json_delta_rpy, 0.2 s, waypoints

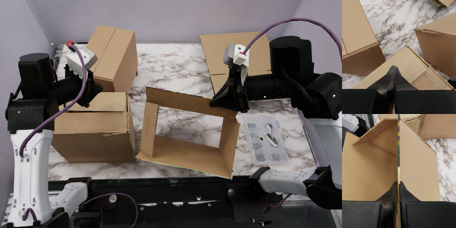R 144 -96 415, 22 88 -42, 96 -26 -4, 3. L 246 219 346, 69 -59 -42, -65 -76 0, 0. Camera -193 53 933, 50 -6 -86, -5 -100 4

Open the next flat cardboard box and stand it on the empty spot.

{"right": {"position": {"x": -24.0, "y": 20.8, "z": -6.9}, "rotation": {"roll": 0.7, "pitch": -3.0, "yaw": 8.3}, "grip": 0.00}, "left": {"position": {"x": 0.2, "y": 0.0, "z": 0.0}, "rotation": {"roll": 0.0, "pitch": -0.1, "yaw": 0.1}}}
